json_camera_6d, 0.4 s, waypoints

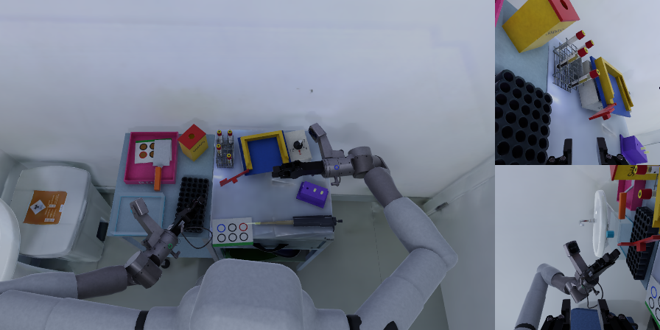R 86 20 1033, -99 10 -5, -1 41 91, 29. L -154 113 1083, 48 -64 60, 59 -27 -76, 26. Camera 1134, 0 -40 -92
{"right": {"position": [0.086, 0.020, 1.033], "rotation": [-0.114, -0.908, 0.404, -0.008, 0.407, 0.913], "gripper": 0.029}, "left": {"position": [-0.154, 0.113, 1.083], "rotation": [-0.649, -0.721, -0.242, 0.589, -0.275, -0.760], "gripper": 0.026}}

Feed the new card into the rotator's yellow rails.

{"right": {"position": [0.086, 0.021, 1.035], "rotation": [-0.117, -0.906, 0.407, 0.000, 0.410, 0.912], "gripper": 0.028}, "left": {"position": [-0.124, 0.211, 1.069], "rotation": [-0.777, -0.625, -0.072, 0.359, -0.347, -0.866], "gripper": 0.026}}
